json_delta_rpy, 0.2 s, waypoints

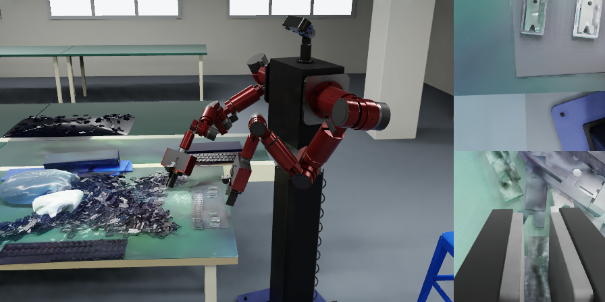R 541 -160 23, 50 28 -82, 49 -87 0, 8. L 410 237 118, 32 -11 -94, -31 -95 0, 70. Camera 953 1674 855, -33 -88 -34, -94 35 0

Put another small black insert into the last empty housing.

{"right": {"position": {"x": -2.4, "y": 3.8, "z": 13.7}, "rotation": {"roll": 0.2, "pitch": -0.2, "yaw": 0.0}, "grip": 0.07}, "left": {"grip": 0.90}}
